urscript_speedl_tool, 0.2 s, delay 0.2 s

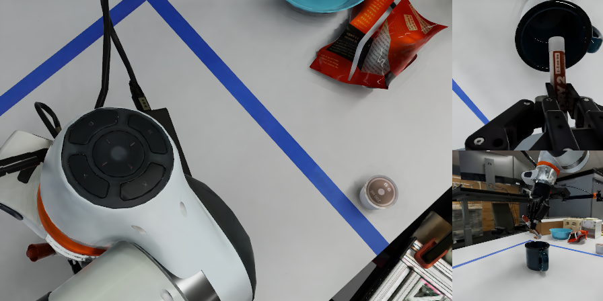R -167 715 49, -29 95 -10, 34 0 -94, 17. Camera 887, 0 98 21, 100 0 0

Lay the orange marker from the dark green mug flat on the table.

speedl(in_tool([-0.005, -0.108, 0.016, 0.00, 0.38, -0.01]), a=5)
rq_move(254)
